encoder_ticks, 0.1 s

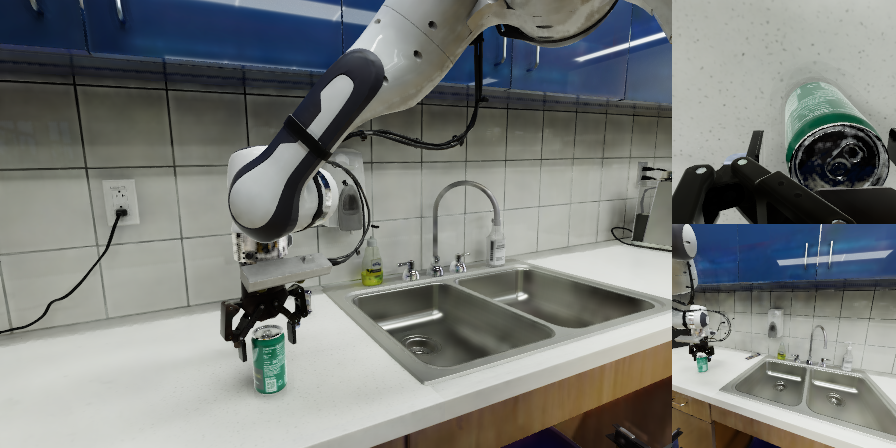R joints 17 28 17 -112 -12 137 27, 513 340 66, -1 -1 -100, -21 98 -1, 87. Camera -40 431 367, 92 -37 -14, -38 -92 -3
2246,2367,2241,777,1908,3607,2358,87

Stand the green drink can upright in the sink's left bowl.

2245,2362,2241,761,1906,3630,2362,87
